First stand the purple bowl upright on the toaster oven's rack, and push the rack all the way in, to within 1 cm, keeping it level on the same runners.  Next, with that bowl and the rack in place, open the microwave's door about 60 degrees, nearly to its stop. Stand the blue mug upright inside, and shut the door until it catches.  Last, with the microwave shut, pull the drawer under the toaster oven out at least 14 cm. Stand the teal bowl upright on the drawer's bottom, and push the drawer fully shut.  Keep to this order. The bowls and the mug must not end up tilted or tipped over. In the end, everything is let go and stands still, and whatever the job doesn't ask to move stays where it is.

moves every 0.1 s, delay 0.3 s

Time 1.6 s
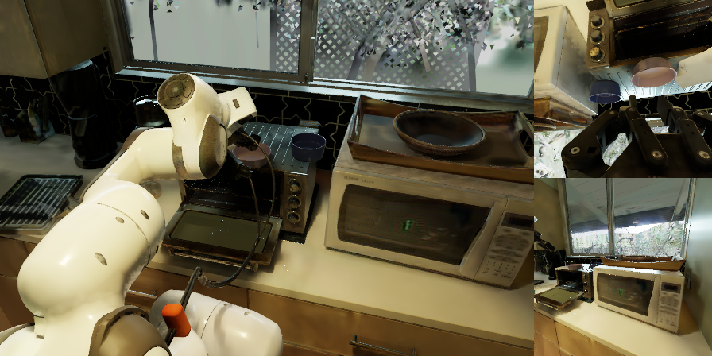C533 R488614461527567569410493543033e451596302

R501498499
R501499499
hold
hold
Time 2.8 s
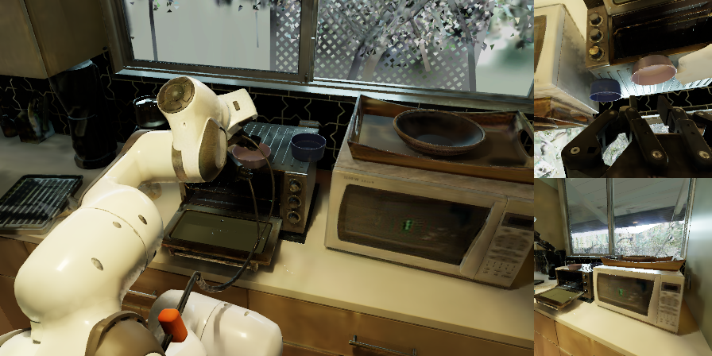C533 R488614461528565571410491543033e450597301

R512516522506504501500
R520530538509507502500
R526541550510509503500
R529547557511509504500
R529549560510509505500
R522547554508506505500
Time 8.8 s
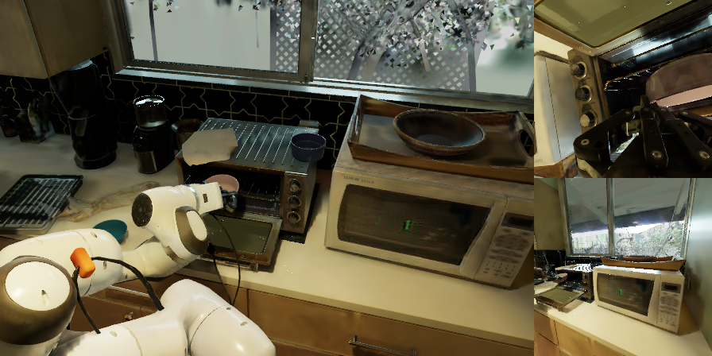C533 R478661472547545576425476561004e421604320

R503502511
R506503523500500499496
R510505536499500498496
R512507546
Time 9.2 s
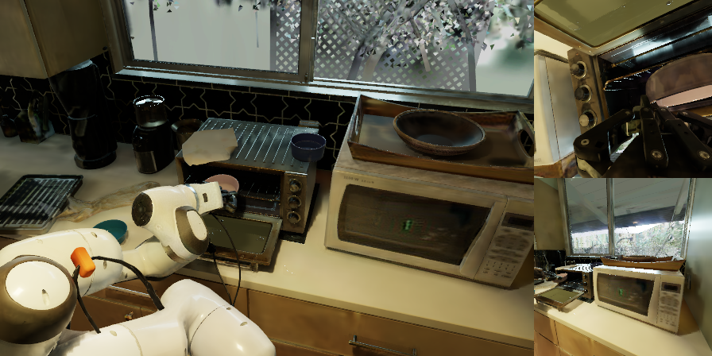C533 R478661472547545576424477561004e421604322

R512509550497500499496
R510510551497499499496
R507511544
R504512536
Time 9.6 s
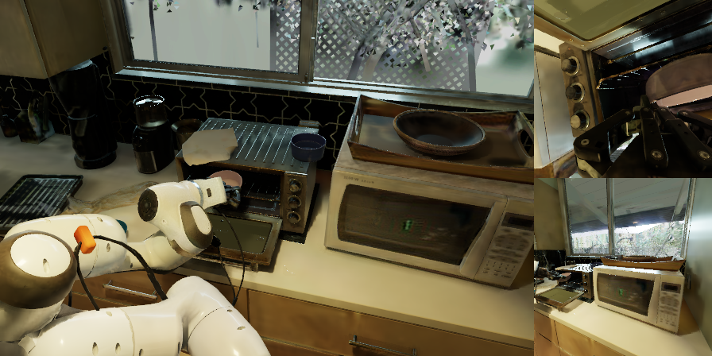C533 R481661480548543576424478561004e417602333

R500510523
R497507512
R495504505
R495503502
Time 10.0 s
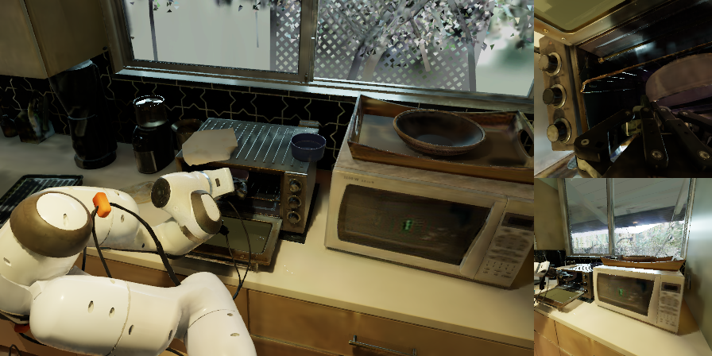C533 R484664492549544575424479562004e415600350

R496503500499499500521
R496503500499499500521
R497503500499499500519
R498502500499500500510
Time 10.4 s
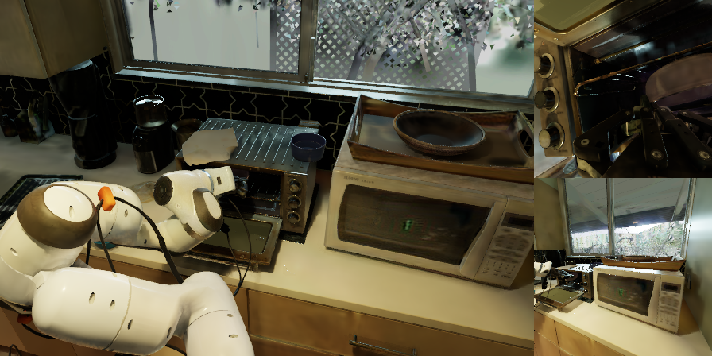C533 R484665495549544575424479561005e415599354

hold
hold
hold
hold
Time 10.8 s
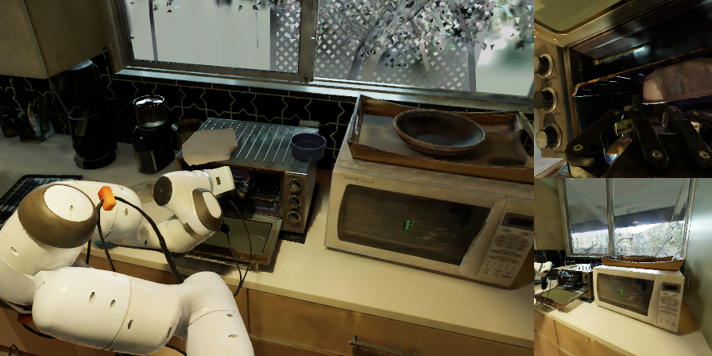C533 R483665495548545575423481560025e416599354

hold
hold
hold
hold
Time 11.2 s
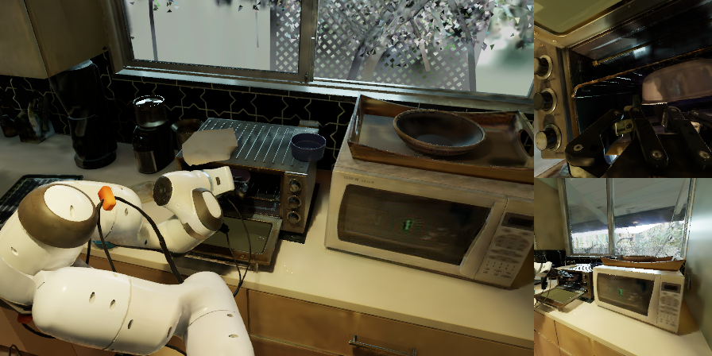C533 R483665495548545576423480561025e416599354

hold
hold
hold
hold
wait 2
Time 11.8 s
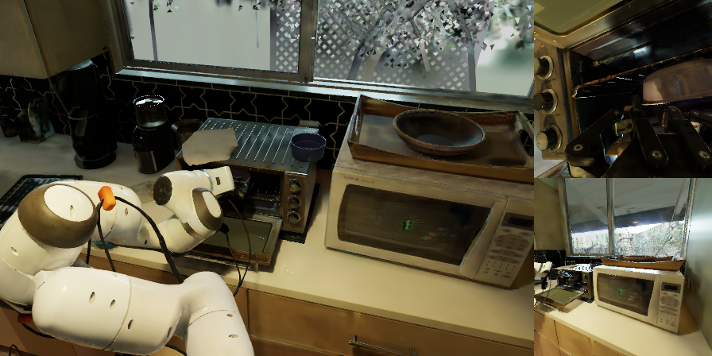C533 R483665495548545575423480561025e416599354

R496494485
R493489472
R490486454
R489486441
R483504445499497497490
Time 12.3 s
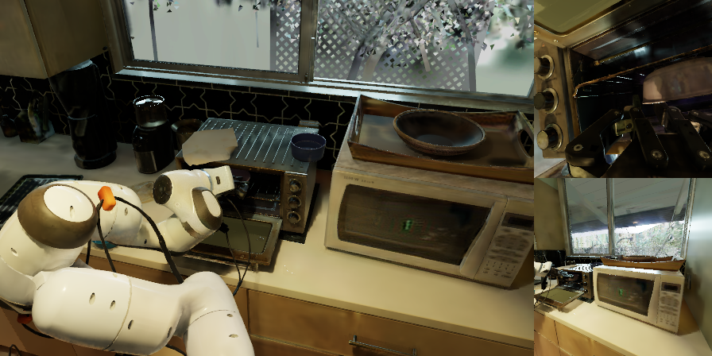C533 R483665494548545575424480561025e416599351

R478521455497495495490
R475537472496494494480
R474545486496494494488
R484536508497495495487
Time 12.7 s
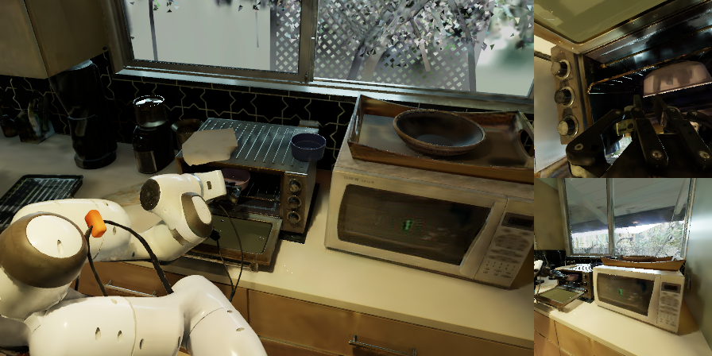C533 R477663482546548575422480560019e419599335

R494523526499496496500
R506507540501498498500
R510500549
R509499547
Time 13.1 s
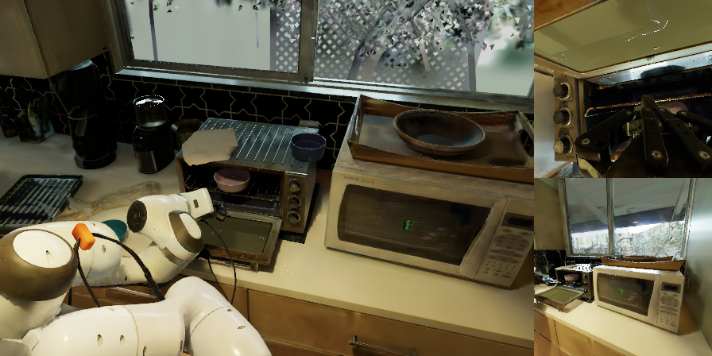C533 R468675477543550575418488556001e417603332

R506501543
R503503536500497501500
R501504531500497501500
R499505525499496501500
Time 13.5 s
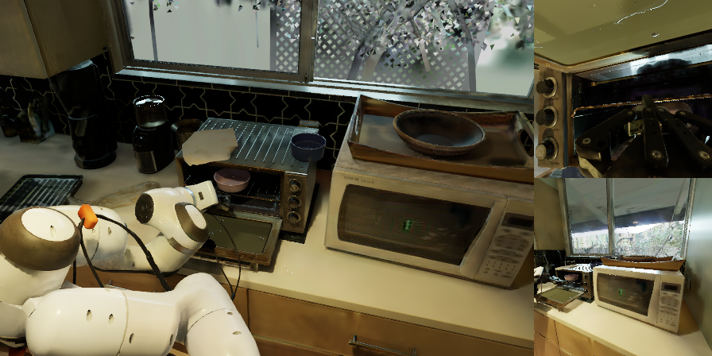C533 R472675488546548575418489557000e413604345

R499504522499496500500
R498504515500496501500
R497504510500496501500
R496504506500497501500
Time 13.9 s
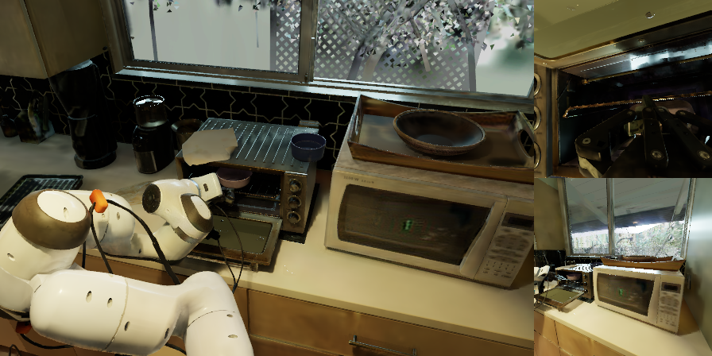C533 R474675496546548575419489557000e413603354

R496505505500497500500
R496505504500497500500
R497504504500497500500
R499503503
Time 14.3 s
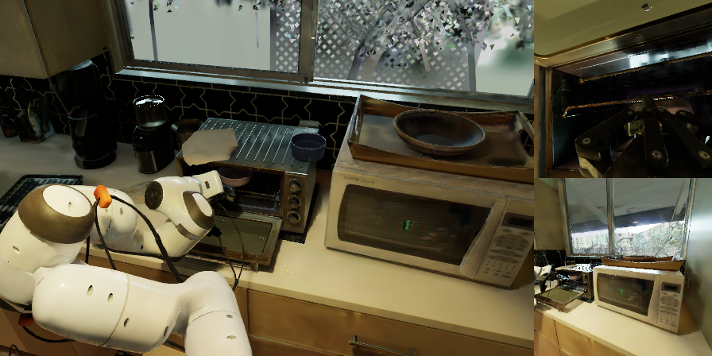C533 R474675498545548575418489557000e413603357

R499502503
R499502503
R499502503
R499502503
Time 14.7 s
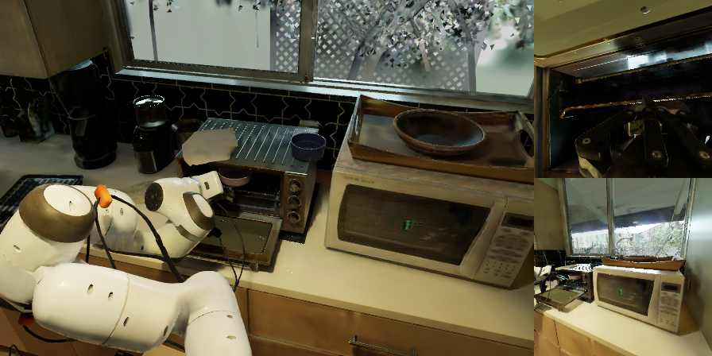C533 R473675499544548576417489555000e413603357

R499502503
R499502503
R499502503
R499502503
R499502503
R496499489
R493496475
R499495451495501504500
R508494429491504508500
R531504423482509514514
R548517426475512521507
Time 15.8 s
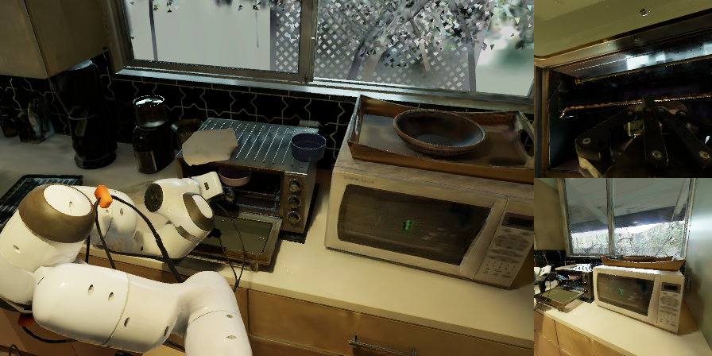C533 R472675497544548576417489555000e414601355

R560529435469514525509
R565536445466514528500
R564538451466514529508
R560534455467514530505
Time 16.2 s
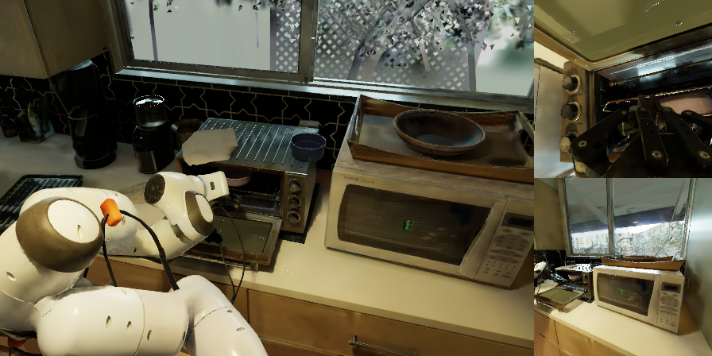C533 R482671479545562564424490564009e426592339

R558528458469515527510
R557523459471515524506
R560518460474516518511
R563516459475517513507
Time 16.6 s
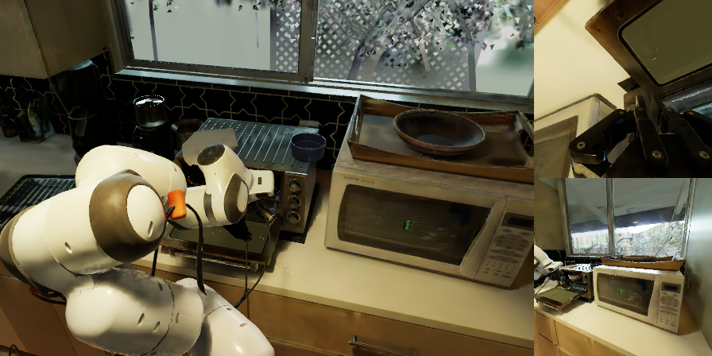C533 R505680463535588532438496578017e445579342

R565513457478517506513
R566511456479517501508
R566508455482518495515
R566505454484519490509
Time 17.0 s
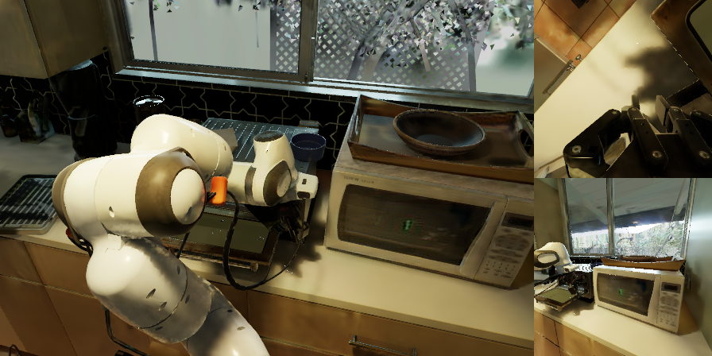C533 R526686450523597504451508587030e457573353

R565502453487519483517
R564500452488518477510
R564498452490517472519
R565496453492516469510
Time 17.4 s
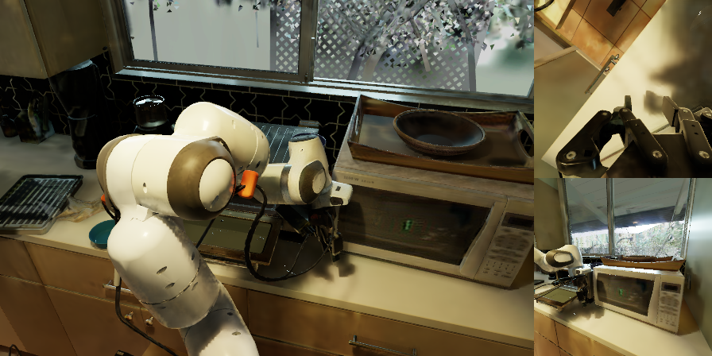C533 R549689437527595484466525591047e466572363

R568492458497515467519
R570489462502514466510
R571481472510510467517
R571473481516507467508
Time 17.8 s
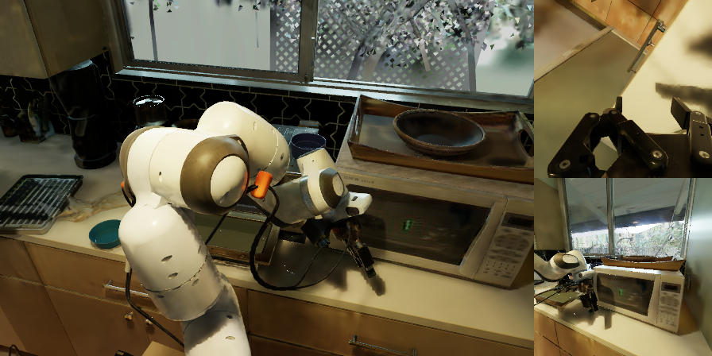C533 R570688422548581468490542590067e471572367

R567462496523502470511
R563453507529498472500
R552449518532494477500
R544447523533491480500
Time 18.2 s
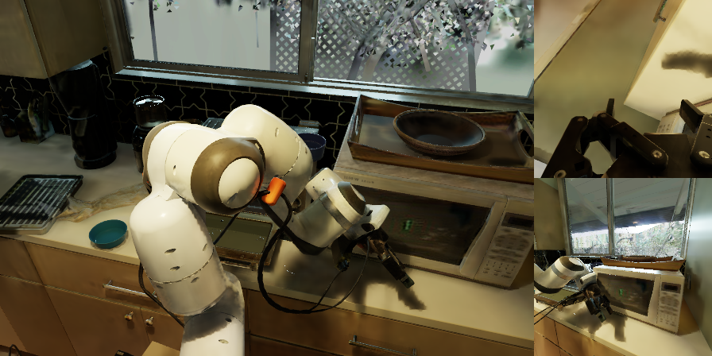C533 R593683413570564468511534593085e477572369

R530455523528491486500
R520462522524492490500
R508476516516495494500
R502487512510498497500
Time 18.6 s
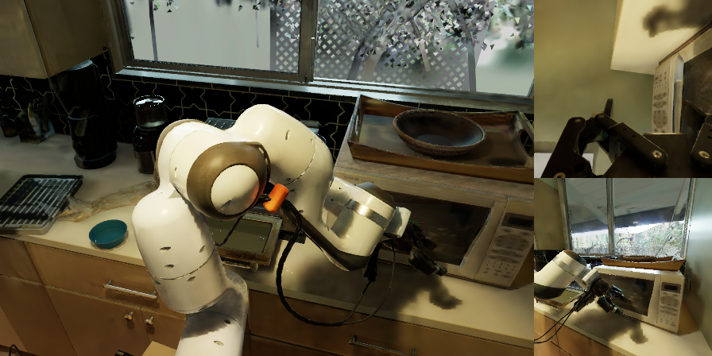C533 R611669417585552491509502600088e479572368

R498494508505499499500
R496497507503499499500
R496497507503499499500
R496497507503499499500
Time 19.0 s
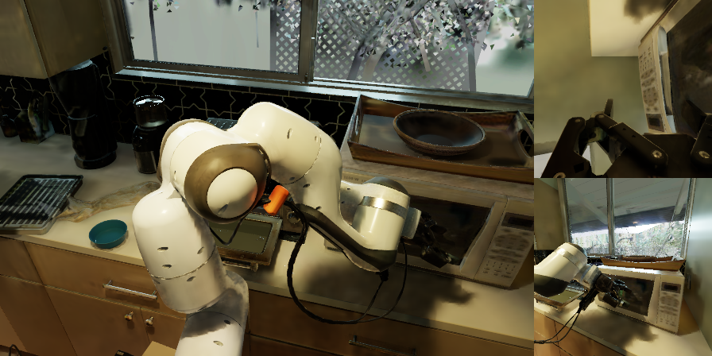C533 R615662420588547502504488599088e480572368

R496497506
R497497504
R498497501
R499498499
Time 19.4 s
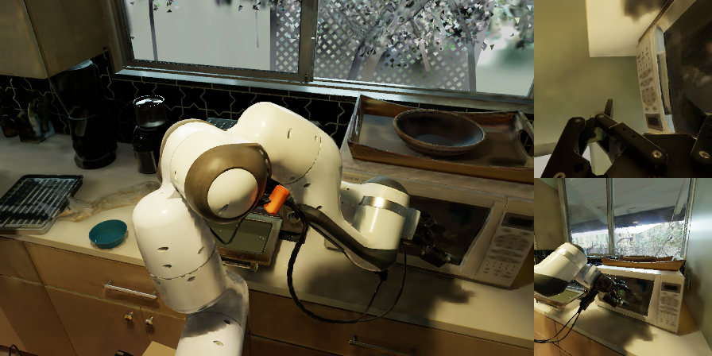C533 R615662421589546503504486599088e480572368

R499498498
R499498498
R499498499
hold
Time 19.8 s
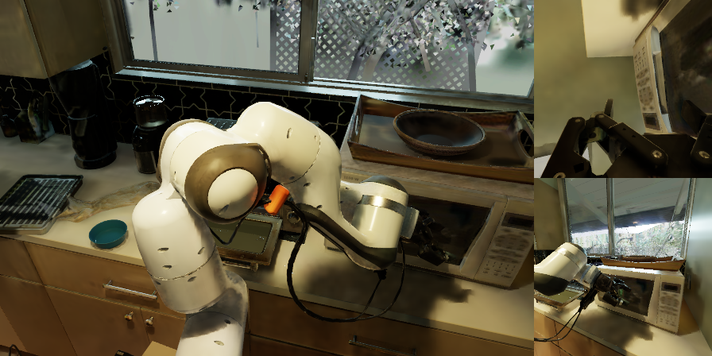C533 R614662422589546504503485599088e480571367

hold
hold
hold
hold
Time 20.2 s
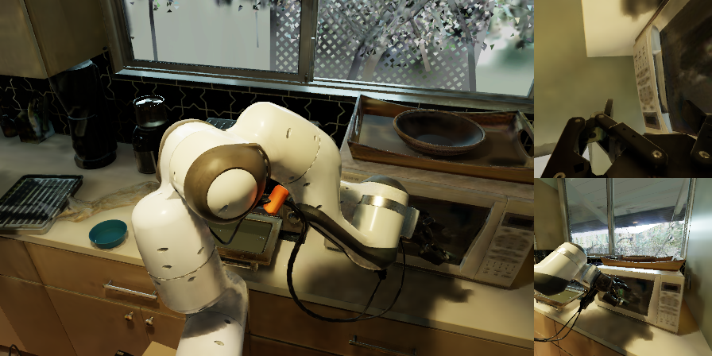C533 R614662422589546505503485599088e480571367

R499502499
R499502499
R508512503501498502500
R516522508503497502500
R527533513505495504500
R537542519506493505500
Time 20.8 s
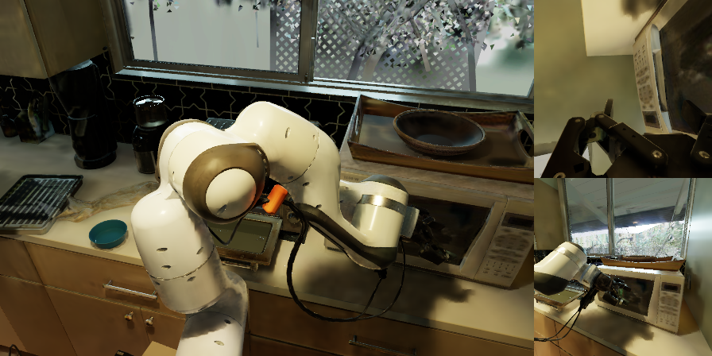C533 R614661422589546505503485599088e480572367

R544544520507493505500
R548545520507494505500
R547538515505496504500
R545531510504497503500
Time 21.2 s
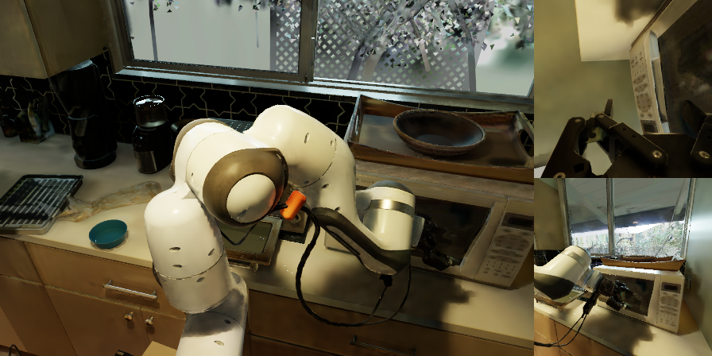C533 R618667423588547510498482598088e488572367

R540521506503499501500
R535513504
R531508502
R529506501
